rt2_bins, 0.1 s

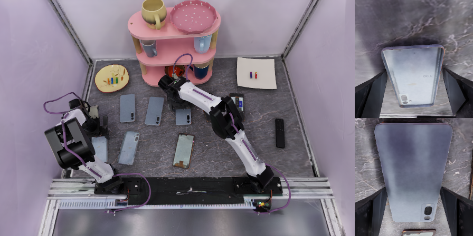R 382 13 29, 35 -13 -93, 0 -99 14, 80. L 231 430 16, 15 2 -99, 16 -99 1, 85. Camera -166 -2 989, 46 4 -89, 0 -100 -4

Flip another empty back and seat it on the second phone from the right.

0 128 128 128 128 128 129 54 128 128 128 128 128 128 0
